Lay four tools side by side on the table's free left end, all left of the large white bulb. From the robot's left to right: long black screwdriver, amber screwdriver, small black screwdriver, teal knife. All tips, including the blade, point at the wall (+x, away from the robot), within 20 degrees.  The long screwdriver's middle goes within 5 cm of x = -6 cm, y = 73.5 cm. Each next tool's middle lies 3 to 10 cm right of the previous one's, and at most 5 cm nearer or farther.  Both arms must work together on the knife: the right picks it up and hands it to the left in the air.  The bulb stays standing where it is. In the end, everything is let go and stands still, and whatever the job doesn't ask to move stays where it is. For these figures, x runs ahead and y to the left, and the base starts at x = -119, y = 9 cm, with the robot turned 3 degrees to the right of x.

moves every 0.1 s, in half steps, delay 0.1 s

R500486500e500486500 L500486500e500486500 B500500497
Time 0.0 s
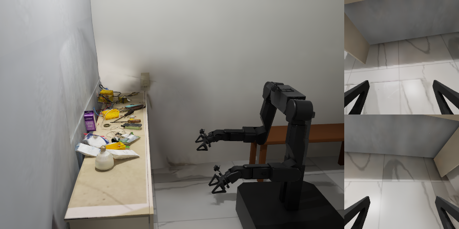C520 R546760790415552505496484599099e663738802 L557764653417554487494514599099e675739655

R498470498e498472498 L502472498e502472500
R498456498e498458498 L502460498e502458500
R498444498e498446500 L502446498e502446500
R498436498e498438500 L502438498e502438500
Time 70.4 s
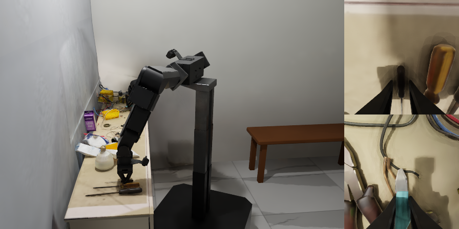C520 R418696827466594506461479590019e508631840 L449698566499600501512501401024e475579586

R501498502500500500481
R501486497
R502474495
R502446488
R502422488
R495416493499500507490
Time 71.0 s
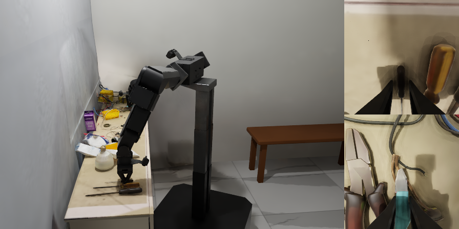C520 R420694824469595506459481589019e509630840 L449698566499600501512501401024e475579586

R490416498499502509490
R494448501501502506490
R494468502
R494478507
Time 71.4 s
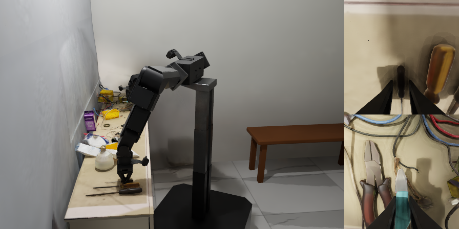C520 R420684822467594506459480589019e510627842 L449698566499600501512501401024e475579586

R495478509
R495480509
R495480509
R494482507
R495486504
R498492501
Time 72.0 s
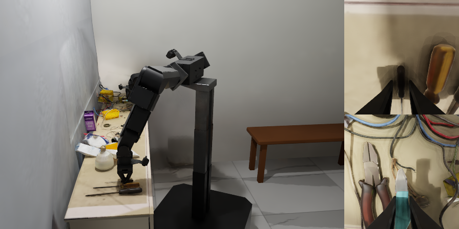C520 R419682823466594507460479589019e510627842 L449698566499600501512501401024e475579586

hold
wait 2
R501486493497500499490 L502492499
R502474484496500500490 L502484499
R501460462487500501490 L500468500
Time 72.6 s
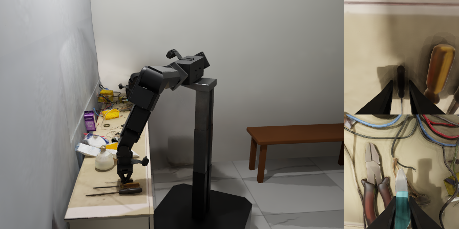C520 R419680822467594505461481590019e510626842 L450698566500600500512500401025e476578586

R505456439478500500490 L494454502
R506456417474500500490 L489426509
R507460399466502497490 L490410517504504505500
R508466386462500499490e485504491 L486386528508504508500
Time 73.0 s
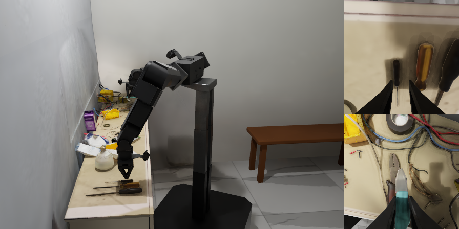C520 R421672812468594491465497594019e511626842 L451688564501600500513500401025e480572586

R505474374462496499490e479508487 L487374536512504508500
R511480373466494497490 L483382568523508514500e556418529
R508478371462496499490 L483398588531510517500e547432528
R510478370461494499490 L491428608538516512500
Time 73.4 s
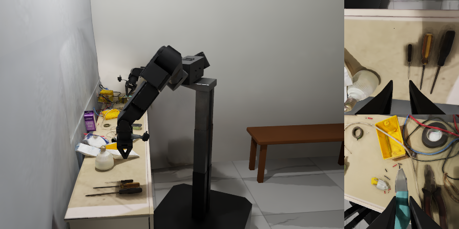C520 R422664791468589467468523592019e508628841 L450666572496599512511512401025e492558590

R513482373461496499490 L485444619542516517500
R512480373460498502490e477538471 L483458629545516518500
R514476370460496502490e477544466 L486464632546518515500
R517480376463494500490 L488466631545518514506
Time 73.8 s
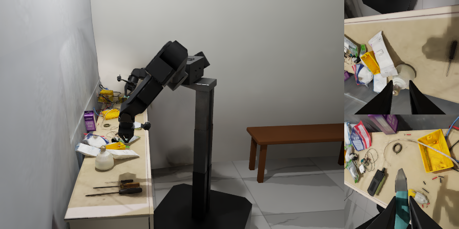C520 R424658766467574442469549581019e505637835 L449656596490589544498544410025e498554591

R515478367459494500490 L491470632543516514506
R515478372461496501490 L493472638543518514507e492514492
R516474374460496504490 L496474643547520513500e480520489
R519474375460496502490 L499476642545522509505
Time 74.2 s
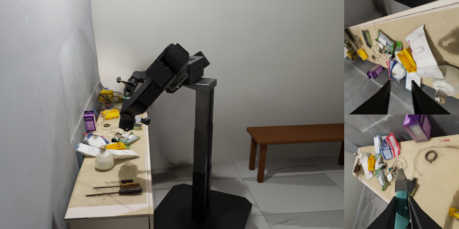C520 R425653743465555424467569564019e500648826 L447651620488571569485567428033e498558589

R519474375460498502490 L498476640546520511500
R517470376458498505490e488586405 L496476639547520513505
R519470375458498503490e492586395 L497476636548522510500
R515470376458500503490 L499478635548524510505
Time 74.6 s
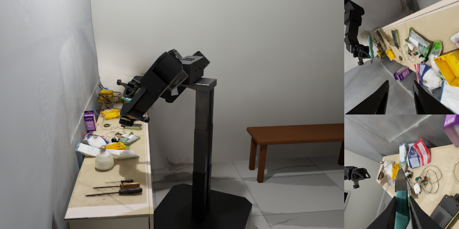C520 R427648721463530412466583543019e498662811 L446649645494547588473584453038e489568586

R515470383460500504490 L498478633546524511500
R514474399465502504490 L503480631541524509500
R513482408470502502490 L504480628540524507500
R510490431478500500490 L507482610531520506500
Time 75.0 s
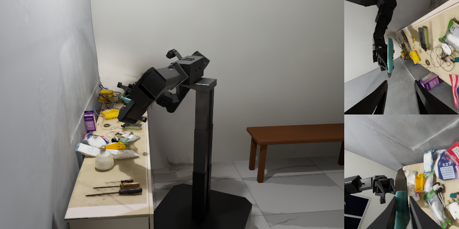C520 R429640702460505409462590522019e498673794 L444647669504520598465592483041e475582585

R509498444484498498490 L508486590522514506500
R504506468492500497490 L509482563513508505500
R506508478 L510482548509506505500
R504506483 L509478531507506506500
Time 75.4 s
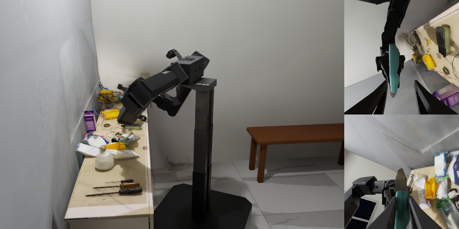C520 R430639697460499409462591516019e499676788 L445648682508512599463593492041e465591587

R504506483 L507478517506506504500
R504506483 L503478507504504505500
R504506483 L501482508504502505500
R505504487 L501480508504502505500
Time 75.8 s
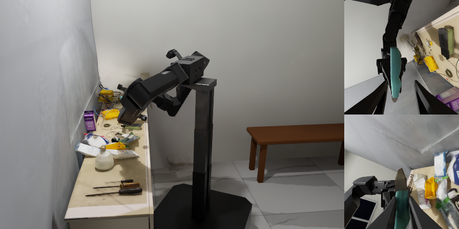C520 R430640696460499408462591516019e499676787 L445648683509511599463593493041e464592588

R503502492 L501480508
L503484507
L502488504
L501492502
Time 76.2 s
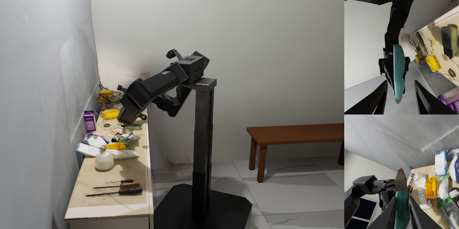C520 R430640695460499408463591516019e499676787 L445647684510510599462592495041e464592588

L498494501
hold
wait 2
L504500516498502501500
L510500528496506500500
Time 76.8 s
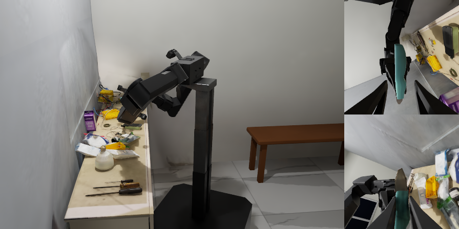C520 R430640695460499408463591516019e499677786 L445647685510511599462592494041e463593588

L515496541500508500500
L512496545
L511500537
L509498527
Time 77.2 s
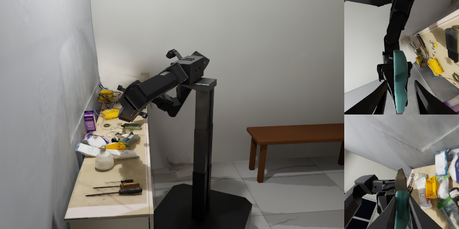C520 R430640695460499408463591516019e499677786 L447647692513511599462592495041e460595589

L505498517
L504500514
L504500509
L502498506
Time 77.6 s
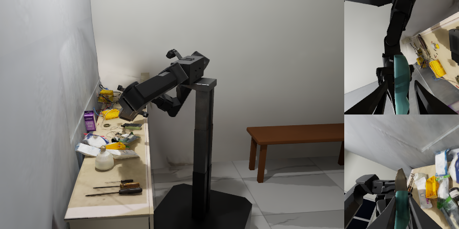C520 R430640695460499408463591516019e499677786 L448647695513511599461592495041e459596590

hold
hold
L501500502500502500460
L501500502500502500460
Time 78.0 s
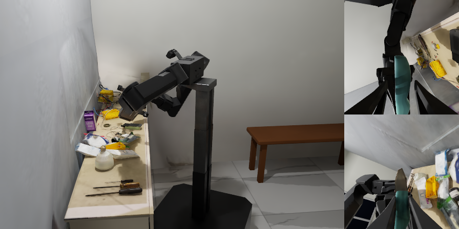C520 R430640695460499408463591516019e499677786 L448647695513511599461592495026e458597590

L498500501500500500474
L501498502500500500480
L501498502500500500480
L501498502500502500480
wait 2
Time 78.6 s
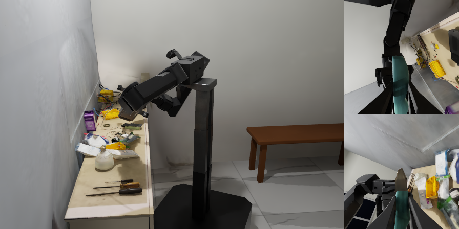C520 R430640695460499408462591515019e499677786 L448647695513512598461592494021e458597590

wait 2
R500498500500500500524
R500498500500500500524
R500498500500500500520
L498498494
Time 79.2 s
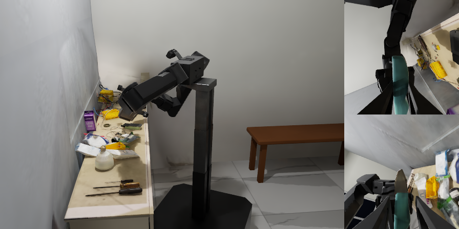C520 R430640695460499408462591515039e499677786 L448647696514511598461592495021e458597591

L498498494
L498498496
L498498496
L498498496
hold
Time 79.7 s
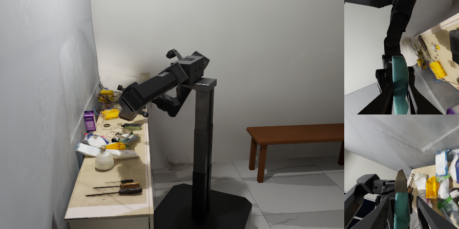C520 R430640695460499408462591515041e499677786 L448647695514511598461592495021e458597590

R502498506 L499498487
R505498513 L498496479497498499490
R510498528 L491500454491494499490
R515498541 L492500436488492498490
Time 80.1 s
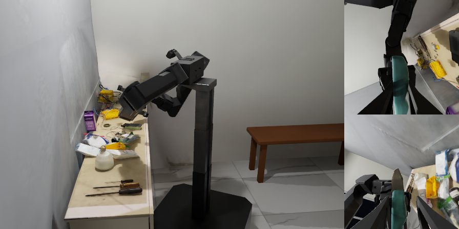C520 R431640695461499408462591515041e501677788 L449646691515513598461592494021e463593589

R523498575 L489504407476484495490
R532498597 L489510387465480493490
R537496608 L492510373458476494490
R538494605 L496508373456476493490
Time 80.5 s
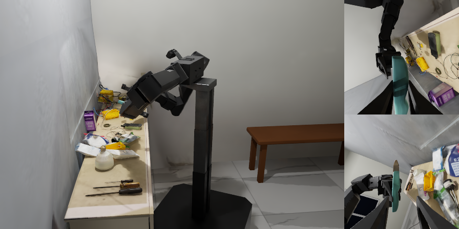C520 R437641710461500408464592515041e508677797 L447646671505532594466589471021e479579585

R531490583 L499512374453476492490
R522492562 L498512373454478494490e562410524
R511490532 L498516368456478493490e540418529
R503494518 L501524363452478490490
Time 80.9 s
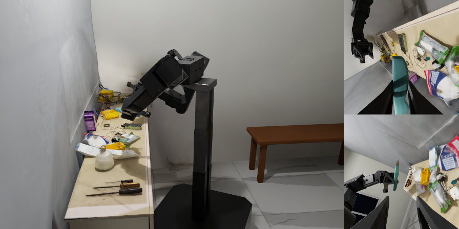C520 R442641721460500408463592515041e517676805 L449648646495560580477577440021e495563587

R502492510 L498522362453480492490
R502494510 L500520361455480491490
R502492510 L501524358452480490490
R502496510 L503524360452482490490
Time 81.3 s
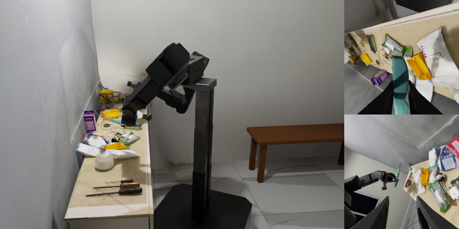C520 R442641721460499408463592515041e517676805 L449653620490583555491554417021e500554591

R501498506 L504524366451482488490e474468522
R501496502 L506526365451482486490e463472520
R501496502 L510538370453486485490
L506550376453486487490
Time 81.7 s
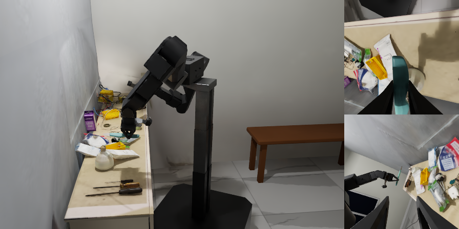C520 R442640722460499408463591515041e518676806 L450659595493597523504523403021e495551593

L506586406464490487490
L510616433475494487490
L514626461486496488490
L512620473492498491490e416586481
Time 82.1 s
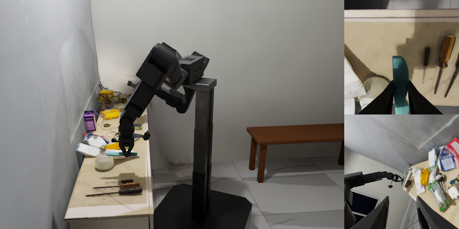C520 R442640722460499408463591516041e518676806 L450679581497600503510503401021e484560591

L513594479495498493490e433570490
L516574480495498493490
L510546483496498495490
L507534482
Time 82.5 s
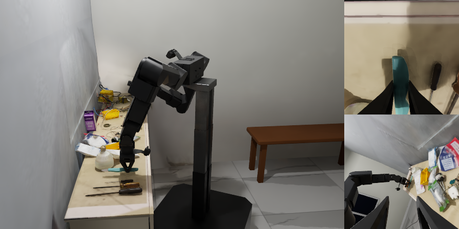C520 R442640722460499408463591516041e518676806 L450694580498600502510502401021e474572588

L509526485
L512520488
L512512488
L511508489
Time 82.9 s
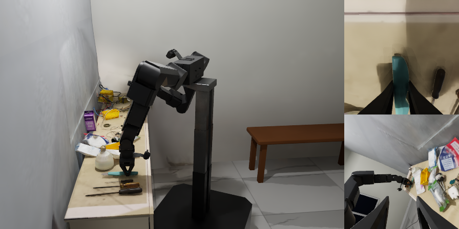C520 R442640722460499408463591516041e518676806 L450697580498600502510502401021e472575588

L511506489
L511506489
L511506489498498496514
L511506489498498496512
L507504491497500499510
L503502497
